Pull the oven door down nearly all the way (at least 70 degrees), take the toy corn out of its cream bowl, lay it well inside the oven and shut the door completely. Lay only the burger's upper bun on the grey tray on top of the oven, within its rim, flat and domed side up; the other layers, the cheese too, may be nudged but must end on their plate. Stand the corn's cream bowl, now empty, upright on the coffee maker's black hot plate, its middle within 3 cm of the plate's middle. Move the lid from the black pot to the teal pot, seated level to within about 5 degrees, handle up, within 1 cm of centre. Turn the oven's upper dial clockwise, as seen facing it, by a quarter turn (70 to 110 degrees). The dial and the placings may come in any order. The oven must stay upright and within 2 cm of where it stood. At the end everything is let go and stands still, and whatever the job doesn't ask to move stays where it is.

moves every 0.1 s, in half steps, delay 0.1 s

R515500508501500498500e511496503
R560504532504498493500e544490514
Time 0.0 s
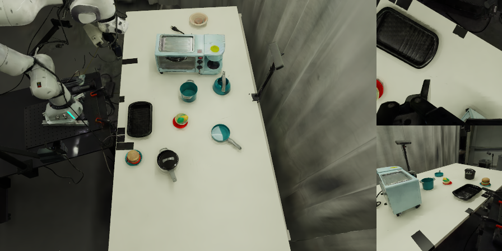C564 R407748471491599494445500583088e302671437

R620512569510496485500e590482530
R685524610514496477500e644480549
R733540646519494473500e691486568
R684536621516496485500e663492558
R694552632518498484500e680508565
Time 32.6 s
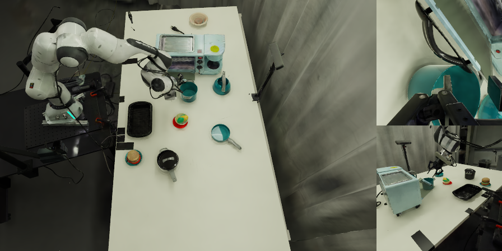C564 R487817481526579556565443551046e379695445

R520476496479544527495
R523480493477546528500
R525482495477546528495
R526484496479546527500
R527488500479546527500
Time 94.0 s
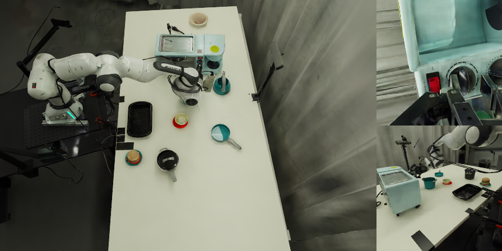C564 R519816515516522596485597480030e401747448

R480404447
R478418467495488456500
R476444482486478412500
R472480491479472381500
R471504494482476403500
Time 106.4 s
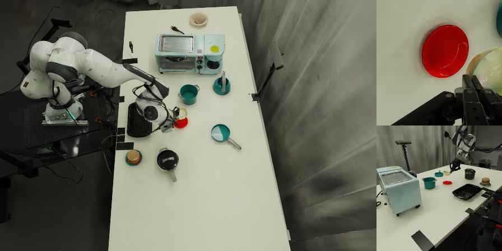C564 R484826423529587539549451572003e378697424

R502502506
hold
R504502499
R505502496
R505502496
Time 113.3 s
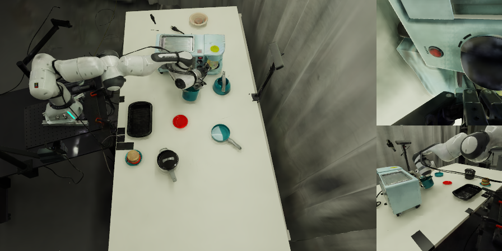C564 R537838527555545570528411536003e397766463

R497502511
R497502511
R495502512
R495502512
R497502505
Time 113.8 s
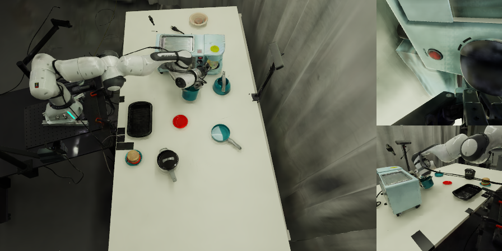C564 R537839528554547570528412538003e396768464

hold
hold
R501500496
hold
hold
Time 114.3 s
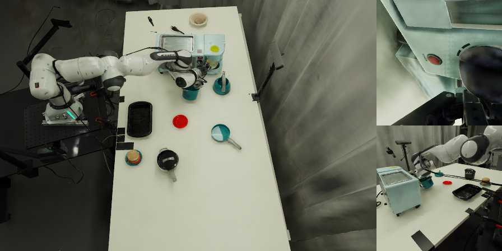C564 R537839529553547570528412538003e396769465

hold
R500496500500500500514
R502494499500500500509
R500488500500500500518
R500486500501500502509
R496486495501500502510
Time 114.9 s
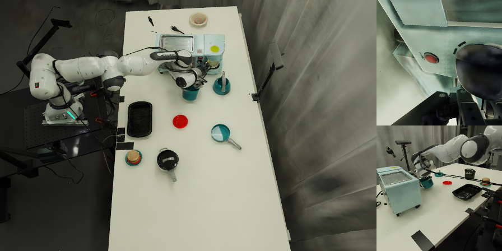C564 R537838529554547570528412537022e396768464

R492488488
R486486481
R481480478
R475472464
R466468450
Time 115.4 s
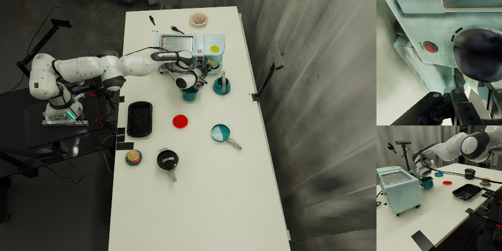C564 R537837525554546571529411536024e398763461

R457462433498494501500
R450456423496490501500
R447456434496486501500
R443442427500474500500
R440432418502462499500
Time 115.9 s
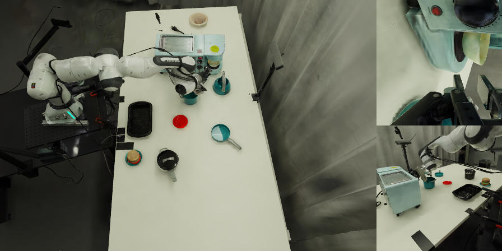C564 R535831512551545573526411537024e400750450

R437426402499452498506
R438424389499448498506
R449444421498464501500
R461466459499480502500
R473484500496492501500
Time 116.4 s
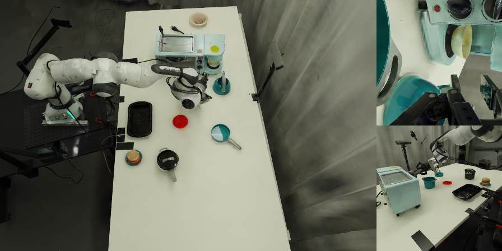C564 R529819492532542585515409539030e401742438

R478496523496494501500
R478496525494496502500
R482494518
R485494506
R489496499
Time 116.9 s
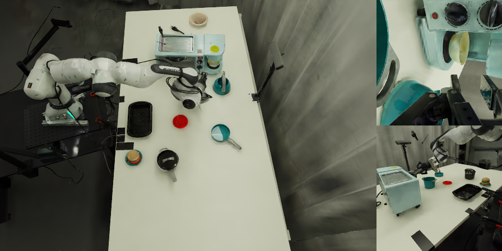C564 R527818496529543586514410540030e400740437

R492502494
R496508495
R498508499
R500506500
R502502501
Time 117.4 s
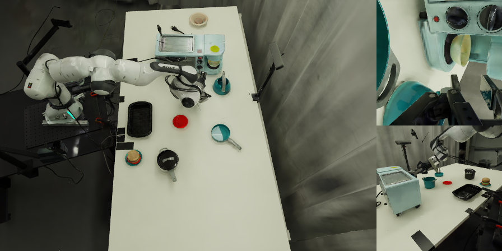C564 R526819495529545584516411542030e400737437

R504498501
R504498501
R504498501
R504498501
R504498501
R504498501
R504498501
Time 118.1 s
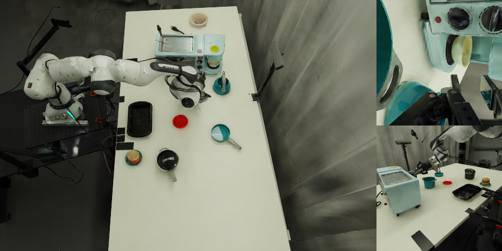C564 R526819495529545584515411543030e399735437

R504498501
R492488488488496501500
R479478473473494506500
R467472458459490508500
R452468452450488513500
R443472448444490517495
R434480447443490519495
R430490441443490519495
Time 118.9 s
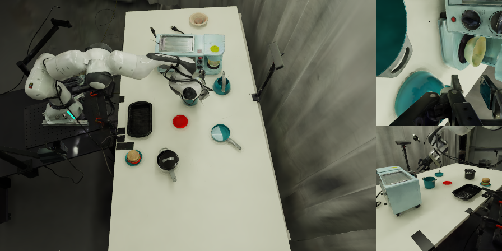C564 R522813487522567571512426566025e397726441

R428498440443490519500
R427504436445490518500
R424508435445490518500
R424510433446492520500
R424510433446492520500
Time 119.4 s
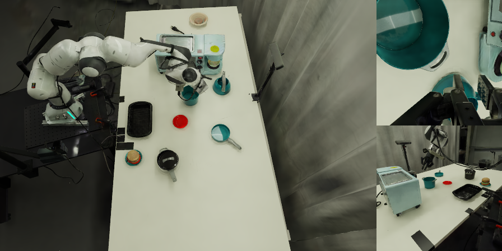C564 R514813476514588546510453588024e393715447

R427508436449492519500
R433506443455494516500
R440506451460496514500
R452504464472498512500
R455502469476500511500
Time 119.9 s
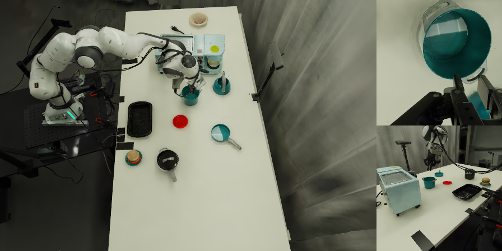C564 R507815468507597522507478597024e390711453

R460502470481500512500
R460500470481500512500
R460500472480500510500
R461498474480500510500
R462498476480500510500
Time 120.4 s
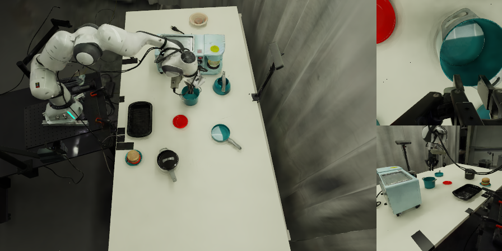C564 R504815464504599512505488599024e389710455

R462498478482500510500
R468498482486502508500
R471498486490504509500
R473496487494504508500
R476496488494504508500
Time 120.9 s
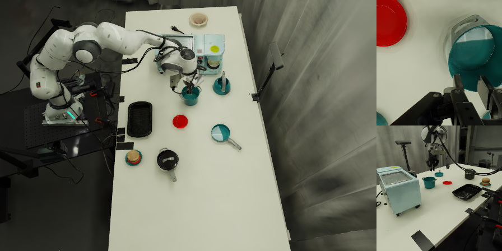C564 R503816462503600507504493600024e388709457

R476496490493504506500
R476496490495504506500
R479496494495502506500
R484496496
R491496498
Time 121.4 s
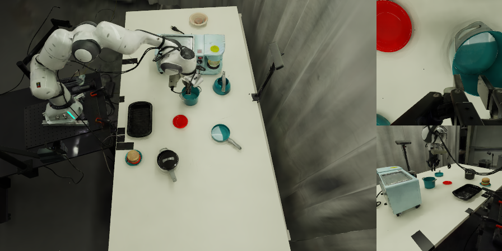C564 R500815461500600505505495600024e387708457

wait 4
R504502501
R504502501
R504502501
R504502501
R504502501
R504502501
R507524496
R512546490500502500500
R515570487
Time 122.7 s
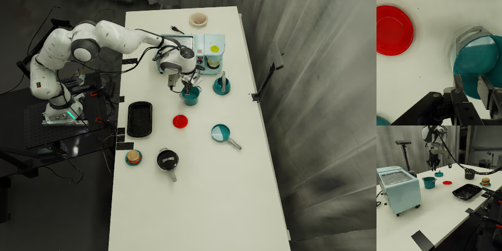C564 R499816461499600504505496600024e387708457

R519582486501504498500
R524576489
R525566495503504495500
R525554501505504494500
R526542505507502496500
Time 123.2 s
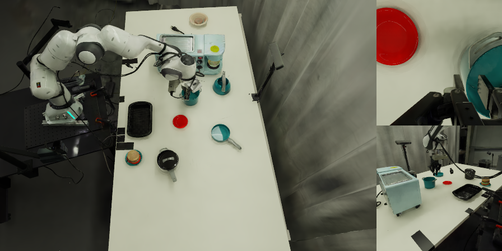C564 R498828458498600501506499600024e390713457

R525534507507502496500
R526530509509504495500
R526528509509504495500
R524530512509504495500
R524530512509502495500
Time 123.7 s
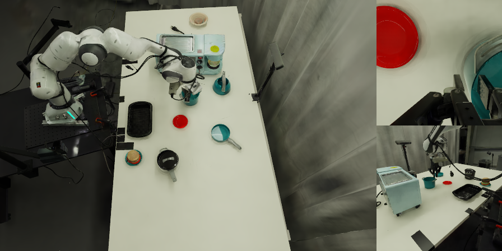C564 R499832458498600501506499600024e391716458

R524530512509502495500
R522530510509504495500
R522530510509504495500
R522530510509504495500
R522530510509504495500
R522530510509502495500
R522530510509502495500
R517528508507502496500
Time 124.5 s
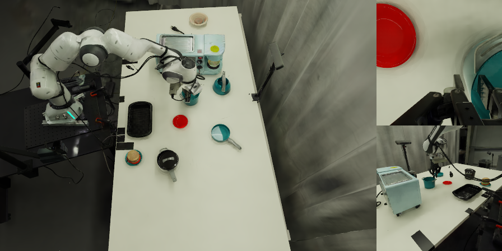C564 R500835459499600503507497600024e392717457

R514512504
R509494502
R505482503
R501480502
R494486502
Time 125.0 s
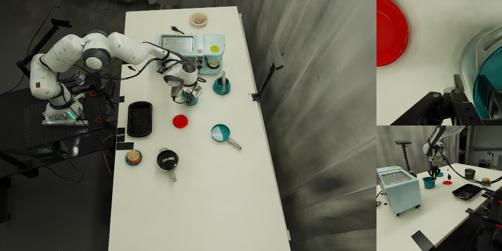C564 R503837459501600505508495600024e394721457

R487492500
R485494500
R485496498
R485496498
R487496498
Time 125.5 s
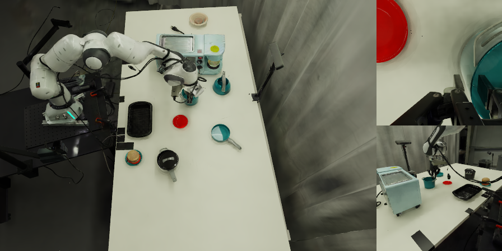C564 R503837460501600505507495600024e394720457

R489498499
R494500500
R496500499
hold
hold
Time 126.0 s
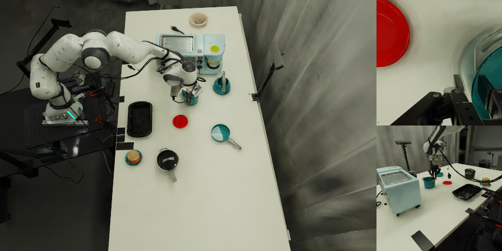C564 R501836459500600505507495600024e393719457

hold
hold
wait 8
R504500499498500499476
R504500499498500499476
R504500499498500499479
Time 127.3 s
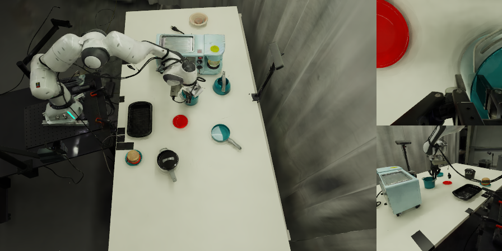C564 R501836460500600505507495600011e393719457

R503500497498500499489
R503502495
R503502495
R501502498
hold
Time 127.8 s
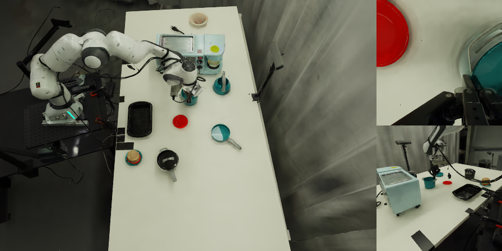C564 R502836459500600505507495600004e393719457

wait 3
R504502499500494500497
R506502500500486500497
R509502503500476500497
R514502506501468502497
R519502513501460502497
R524504516502454501497
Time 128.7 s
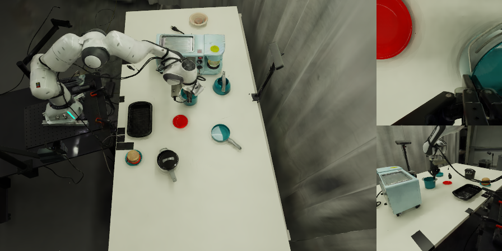C564 R502836460501600503495497600004e393720457

R524504518503450503497
R526506517504448505497
R526506517504446505497
R528506519504444505497
R527506521503444503497
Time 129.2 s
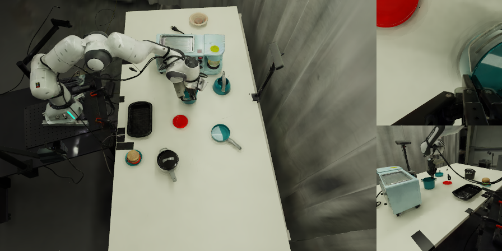C564 R505836464499600502464498593004e395724457

R528506523505444503497
R525506522505448503497
R523506520504452505497
R519506513504464505497
R518506511503466503497
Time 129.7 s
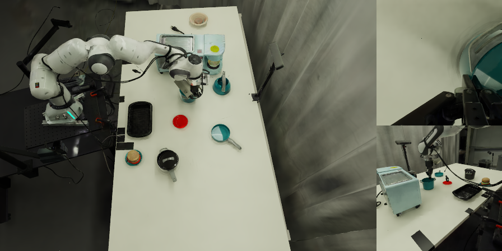C564 R508836469498600502438497578004e397729457

R516504512503468503497
R513506509503472503497
R511506507504474505497
R511506507506474505497
R509506503505480503497
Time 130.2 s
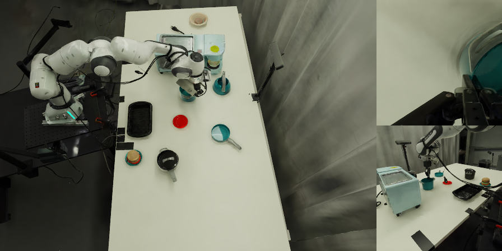C564 R509836471498600501426497567004e397732457

R508504500505488503497
R507504496503492503497
R507504494503494503497
R505504494503496503497
R504504493503496503497
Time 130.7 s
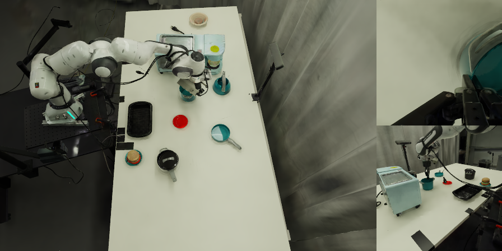C564 R510836472497600502423497564004e398734456

R504504493
R505504494
R506502498
R504500501
hold
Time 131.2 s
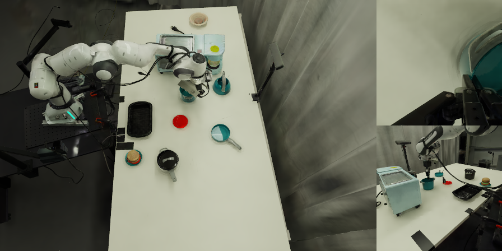C564 R510836471496600503422495563004e399736455

hold
hold
hold
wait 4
R499500502500502500519
R499500502500502500519
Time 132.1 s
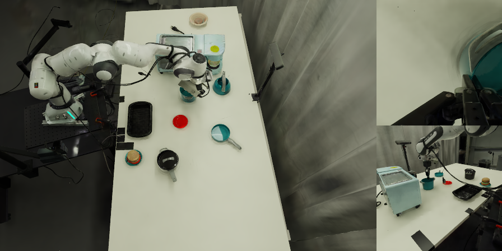C564 R511836471496600503422495563005e399737455

R499500502500502500517
R501498502500502500508
hold
R502496499
R502496499
R502496499
hold
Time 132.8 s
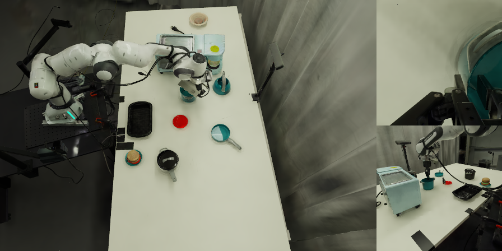C564 R510837471496600503422495563022e399737455

hold
hold
R499472498
R499446498
R493412483500500500506
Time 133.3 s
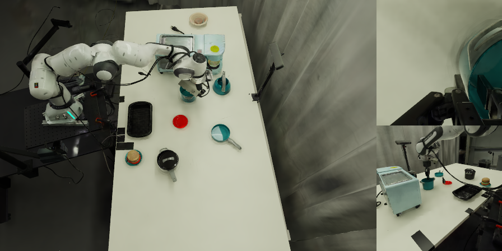C564 R512835471497600503423496563022e398735455

R485386469501500502506
R469372453501500504514
R455368438502498506510
R452406452502496508508
R455446467502496508500
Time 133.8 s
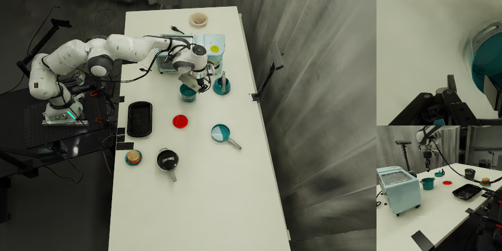C564 R513814464500600502424498565038e396726453

R460482485502494508500
R465504496502494508500
R470510498502494508500
R475504499502494506500
R480498502501494504500
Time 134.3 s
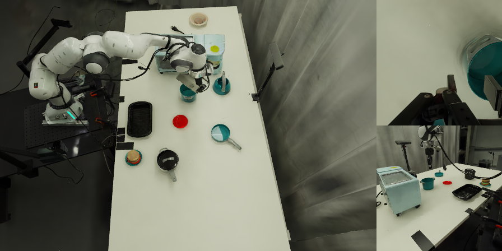C564 R510812462497600502424496564038e394720452

R484494503
R490492503
R495494504
hold
hold
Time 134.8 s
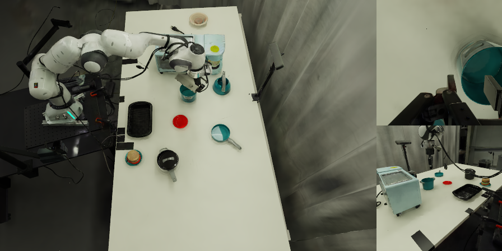C564 R507811463496600503422495563038e393718452

R502504501
R504504501
R504504501
R506502500
R506502500
R506502500
R506502500
R506502500
R504498449499508498500e501496481
R495490320499526498500e489468436
R457478150497550497500e469434380
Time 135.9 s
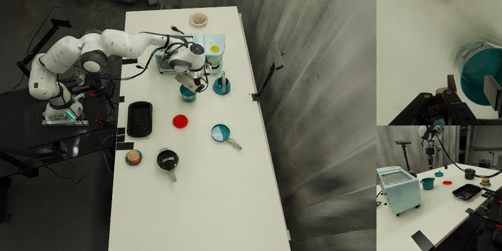C564 R508811458496600502424496564038e393716448

R454478184499546496500e467434389
R451478287503532497500e468440420
R400470248503540495500e443418413
R337466190498556494500e415398402
R352474241499548496500e422410421
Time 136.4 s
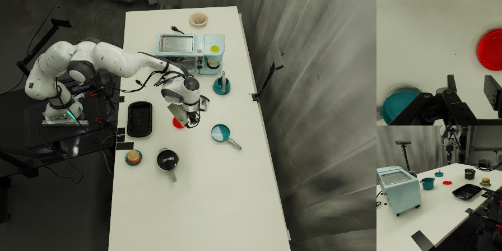C564 R498808398498600500445499584038e388709431

R383478330501532498500e437430443
R367478348503532495500e429430452
R381484387501528496500e437438471
R406488422501522496500e448450480
R437490458501514496500
